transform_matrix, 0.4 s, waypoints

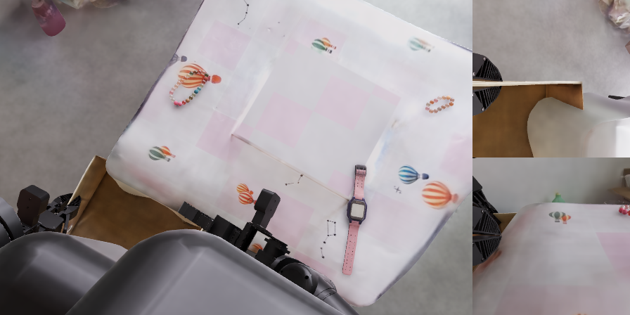R 138 147 25, 6 89 -45, -1 -45 -89, 0. L 29 407 -61, 57 0 -82, 0 -100 0, 3. Camera 150 25 981, 15 8 -99, 46 -89 0
right matrix: 0.998 -0.007 0.057 0.138 -0.055 -0.451 0.891 0.147 0.020 -0.893 -0.450 0.025; gripper: 0.000
left matrix: 0.822 0.001 0.569 0.029 -0.001 -1.000 0.003 0.407 0.569 -0.003 -0.822 -0.061; gripper: 0.003

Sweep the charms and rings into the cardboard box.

right matrix: 0.977 0.175 -0.120 0.180 0.203 -0.600 0.774 0.094 0.063 -0.780 -0.622 0.043
left matrix: 0.822 0.000 0.569 0.029 -0.001 -1.000 0.003 0.407 0.569 -0.003 -0.822 -0.061; gripper: 0.000
